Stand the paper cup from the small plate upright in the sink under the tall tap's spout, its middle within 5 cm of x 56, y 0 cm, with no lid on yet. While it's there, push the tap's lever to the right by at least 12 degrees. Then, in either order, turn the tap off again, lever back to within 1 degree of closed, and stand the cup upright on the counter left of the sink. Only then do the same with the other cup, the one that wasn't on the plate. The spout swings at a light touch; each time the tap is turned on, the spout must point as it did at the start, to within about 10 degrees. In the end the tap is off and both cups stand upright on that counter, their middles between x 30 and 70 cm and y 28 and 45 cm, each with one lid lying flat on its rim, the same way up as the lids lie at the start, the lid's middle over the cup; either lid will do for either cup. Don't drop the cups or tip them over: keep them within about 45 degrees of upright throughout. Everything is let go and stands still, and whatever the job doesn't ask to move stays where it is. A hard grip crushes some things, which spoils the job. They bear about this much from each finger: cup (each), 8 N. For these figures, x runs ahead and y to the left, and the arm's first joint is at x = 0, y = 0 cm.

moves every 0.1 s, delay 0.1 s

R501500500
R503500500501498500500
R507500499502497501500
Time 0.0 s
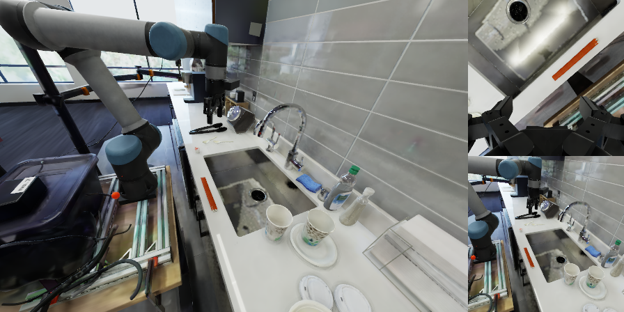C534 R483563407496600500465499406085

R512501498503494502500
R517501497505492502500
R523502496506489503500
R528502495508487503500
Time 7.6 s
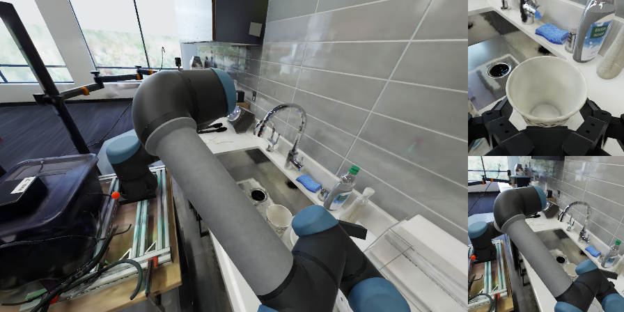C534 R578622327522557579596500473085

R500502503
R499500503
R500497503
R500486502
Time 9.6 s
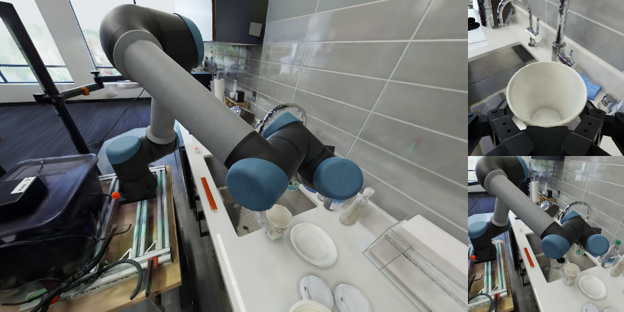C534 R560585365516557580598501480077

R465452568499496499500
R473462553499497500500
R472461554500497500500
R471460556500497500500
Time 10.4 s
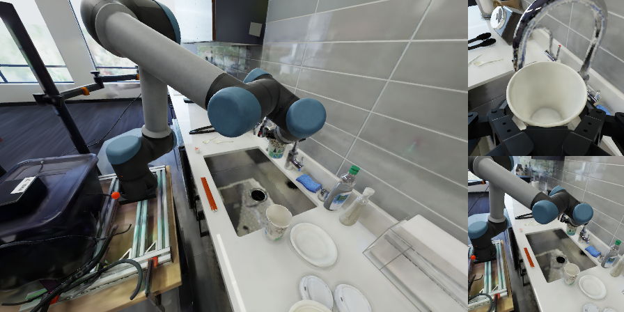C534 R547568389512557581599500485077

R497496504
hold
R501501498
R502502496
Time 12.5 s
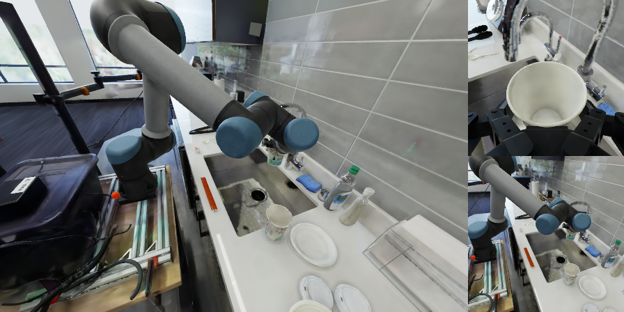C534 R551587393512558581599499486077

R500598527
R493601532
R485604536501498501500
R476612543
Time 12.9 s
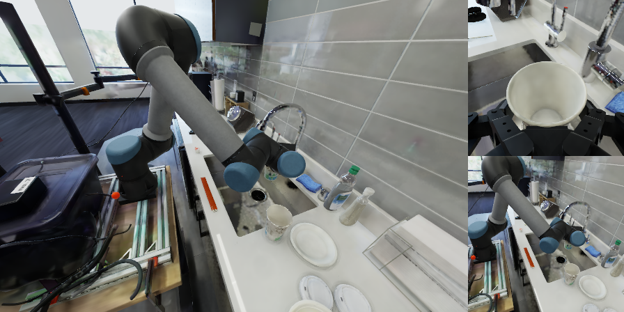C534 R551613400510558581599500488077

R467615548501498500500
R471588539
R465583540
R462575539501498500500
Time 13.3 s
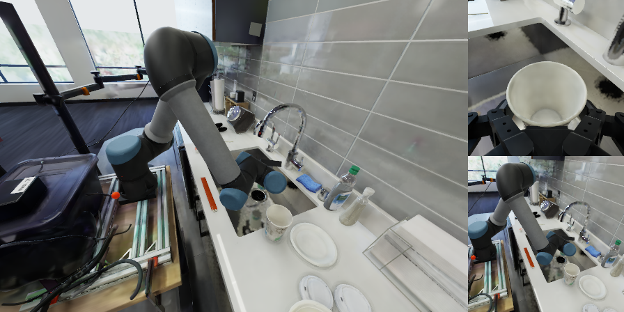C534 R544640410509558581599500489077

R458572539
R457565538501498501500
R461554533
R469539525
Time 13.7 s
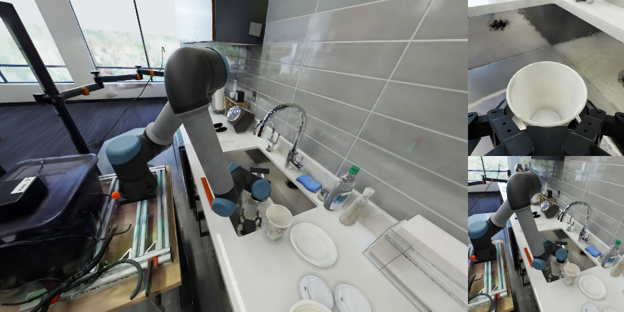C534 R536655418508558581600500491077

R478525517
R486514511
R492507507
R495503504
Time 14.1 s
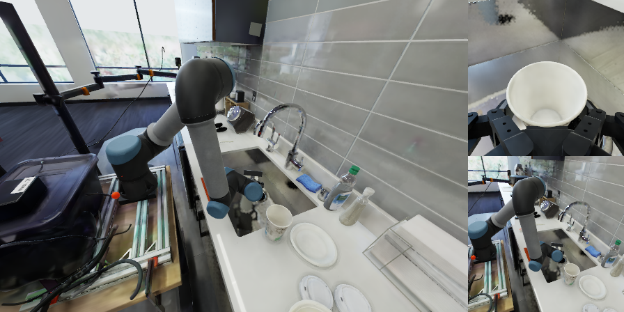C534 R531661421507558581600500491077

R496501503
R497501503
R498500502
R498500502
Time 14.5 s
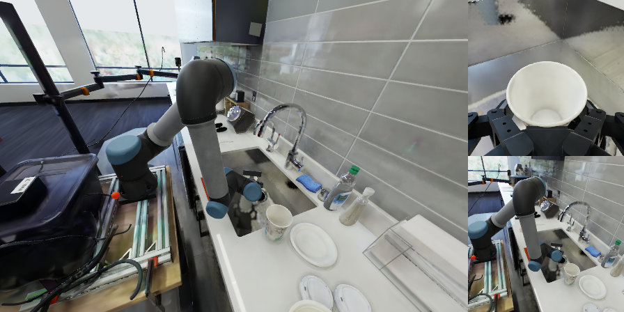C534 R531661422507557582600500491077

hold
hold
hold
hold
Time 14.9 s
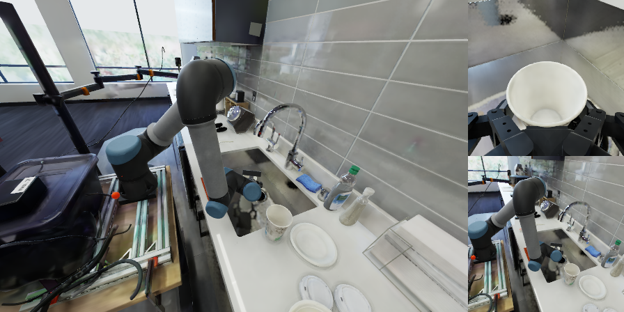C534 R530661422507557582600501491077

hold
R501503499
R501506499
R501509497
R501510495
R501509494
R501508493
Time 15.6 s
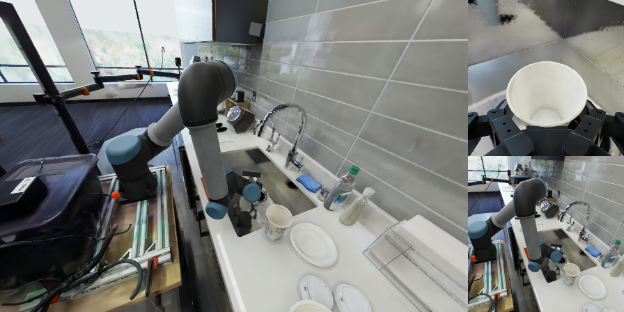C534 R530663422507557582600501491077

R501506494
R501505495
R501504496499499500508
R501503497499499500508
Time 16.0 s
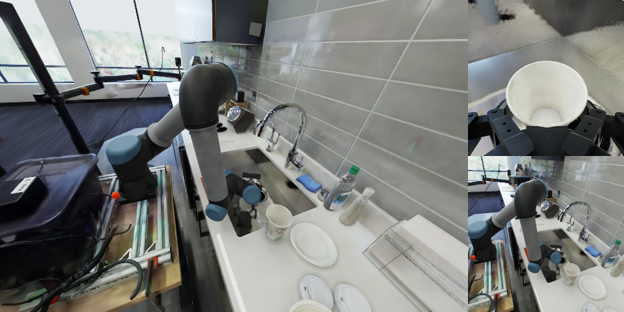C534 R530664421507557582600501491077

R501502497499500500508
R501501498499500500508
R500495489
R499489481
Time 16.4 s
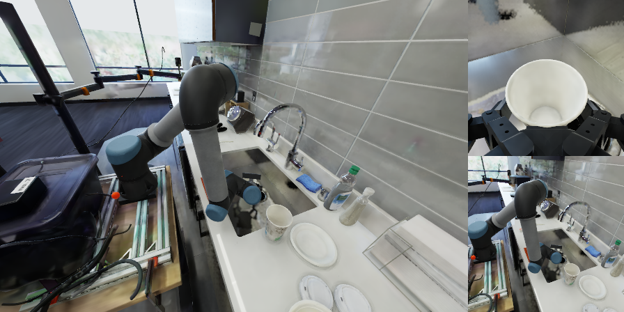C534 R530664420506558581600501492085

R498483472
R497478466
R502471462500502499500
R508464460500505499500
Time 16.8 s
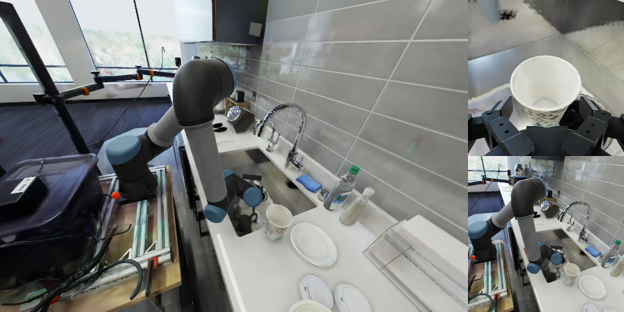C534 R530661414506558581600501492085

R525455467499512500500
R541447474498518500500
R556441483498524500460
R566437488497528500460
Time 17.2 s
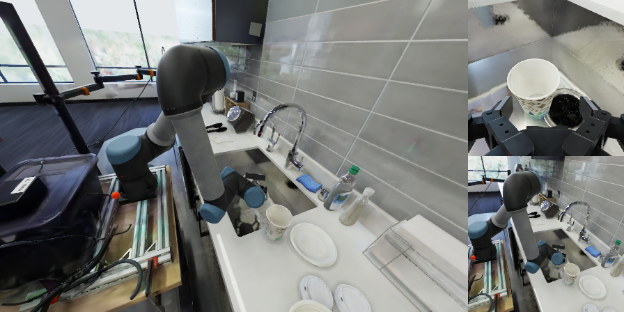C534 R537651406515559579598501481085

R553449493498523500460
R556448496498524500490
R558446497498525500460
R565441497498527500465
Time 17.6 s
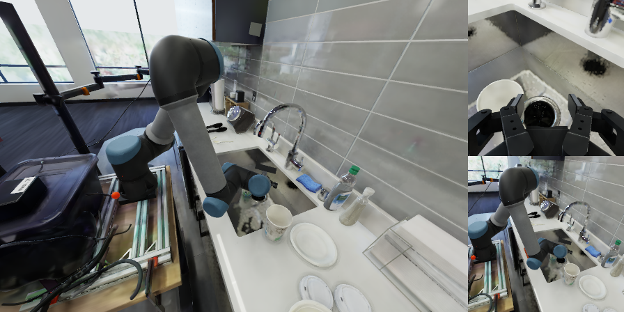C534 R551639404531561573592501461045

R552452498499522500477
R556449498499523500477
R558447498498524501489
R564442497498527501500
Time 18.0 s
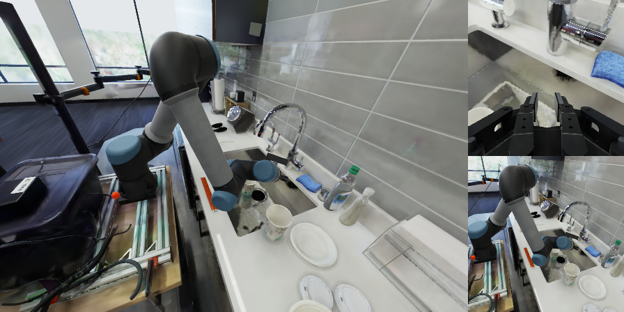C534 R565627403544563565582501443022

R562443497498526501500
R557447498498524501500
R541460499499517500500
R527472500500511500500
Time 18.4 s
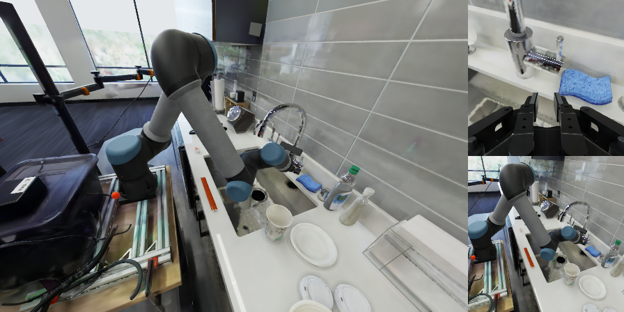C534 R579615402555565553569501427022

R515483501500506499500
R507489501500503499500
R503493501
R502495501
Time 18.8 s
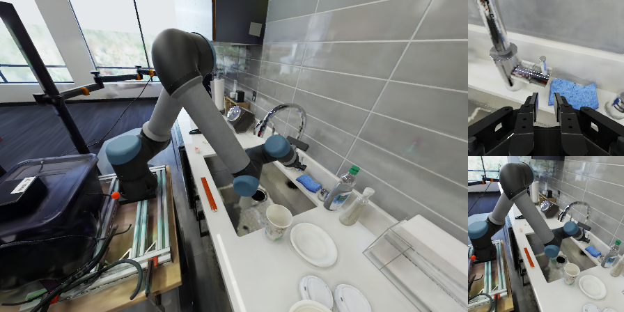C534 R582612402558565550565500424022

R501496501
R500497501
R500498501
hold
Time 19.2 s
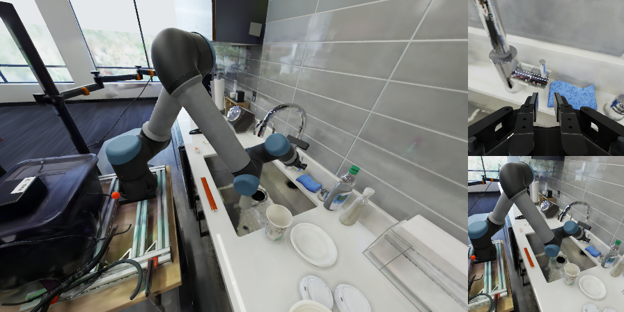C534 R583611402558564549565500424022

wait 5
R502501503
R506501507
R509501510
R511502512
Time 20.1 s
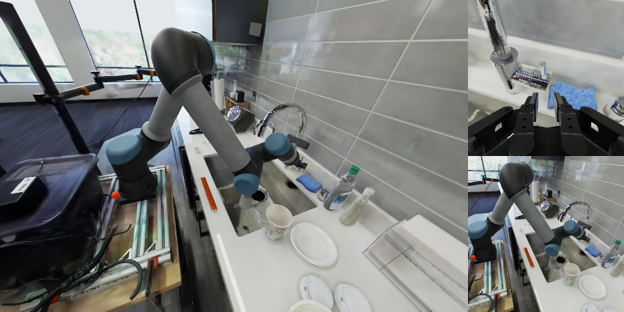C534 R583610403558564550565500424022

R512502513
R513502513
R513502513
R513502513
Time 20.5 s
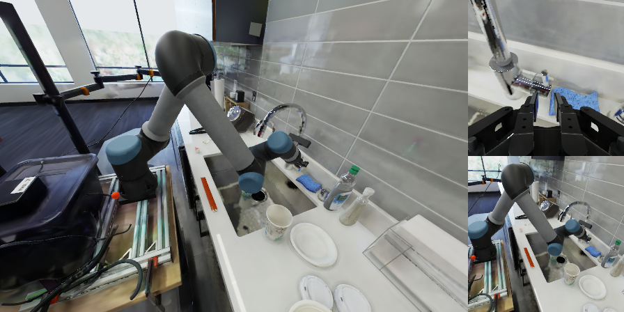C534 R586610406558564550565500424022

R513502513
R514503512
R514503512
R514503512
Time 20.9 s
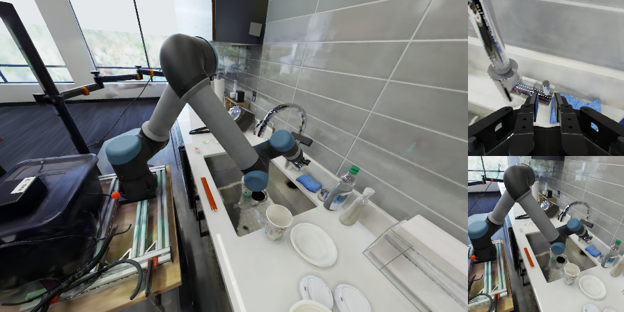C534 R589610409558564550565500424022

R511503509
R511503508
R510503508
R509503507
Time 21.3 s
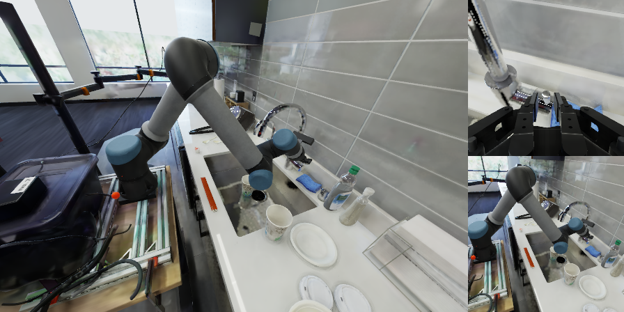C534 R592610411558564550565500424022

R507503505
R505503502
R505505499
R505506496
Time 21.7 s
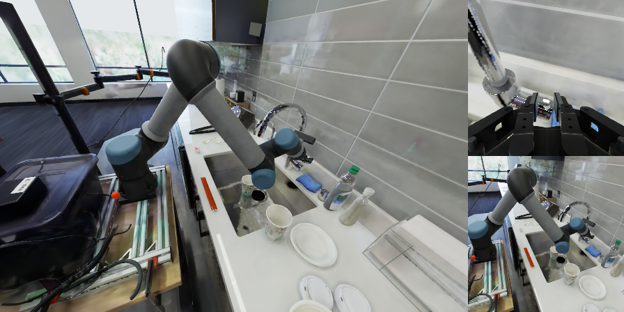C534 R594610413558564550565500424022

R505507495
R504507494
R504507494
R503507494
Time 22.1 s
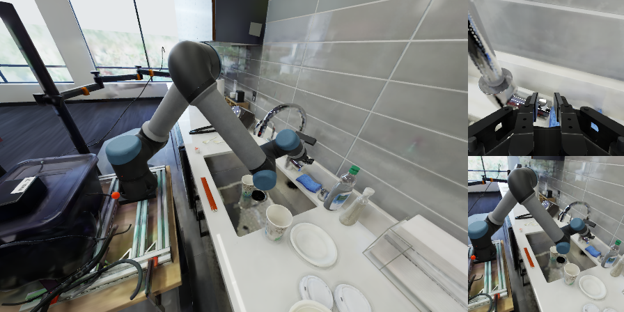C534 R595611412558564550565500424022

R503507494
R503507495
R503506495
R503506495
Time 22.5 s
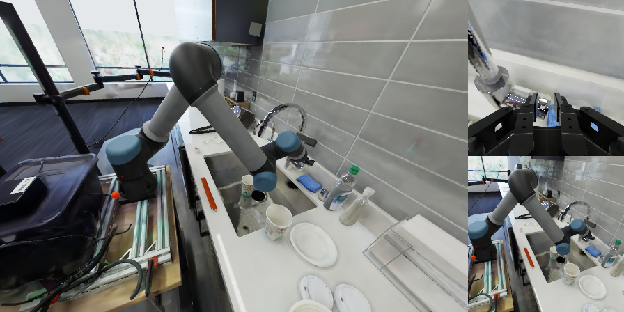C534 R595612411558564550565500424022

R503505496
R503505496
R502505496
R502505496
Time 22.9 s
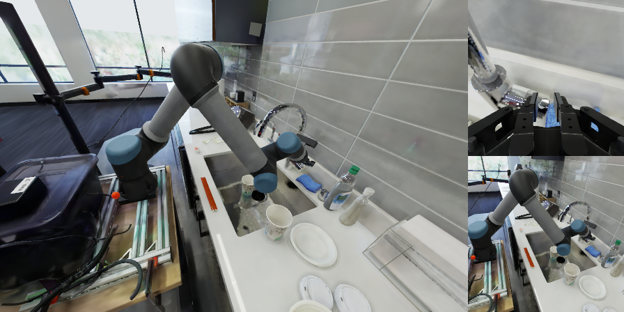C534 R596613410558564550565500424022

R502505496
R502505496
R503505495
R503505496
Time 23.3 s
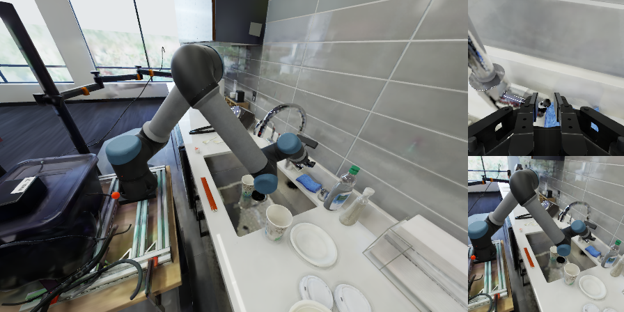C534 R596614410558564550565500424022

R503505496
R503505496
R502505496
R502504496
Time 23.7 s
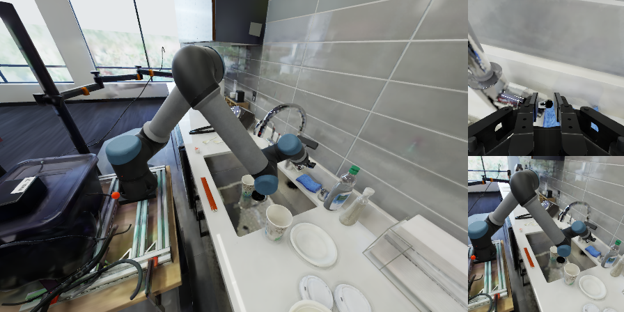C534 R596614409558564550565500424022

R502503497
R501503497
R501502497
R501502497
R501502498
R501501498
hold
